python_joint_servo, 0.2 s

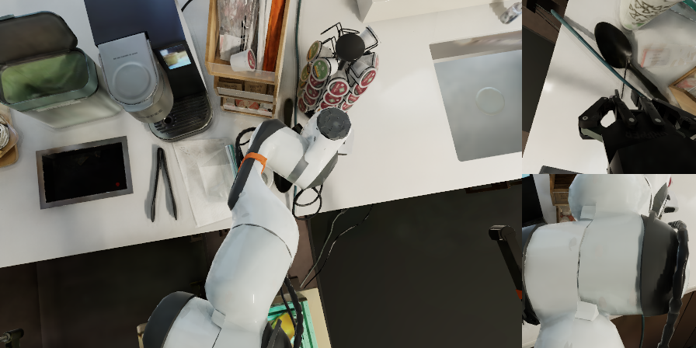R joints -7 23 -27 -112 18 134 18, 531 -331 57, 5 2 -100, 89 44 6, 34. Camera 355 -159 1028, 13 -3 -99, -20 -98 0
arm.servo_j([-0.124, 0.395, -0.477, -1.950, 0.318, 2.343, 0.314])
arm.gripper.move(0.034)

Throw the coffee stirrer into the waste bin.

arm.servo_j([-0.142, 0.430, -0.466, -1.912, 0.331, 2.367, 0.295])
arm.gripper.move(0.035)
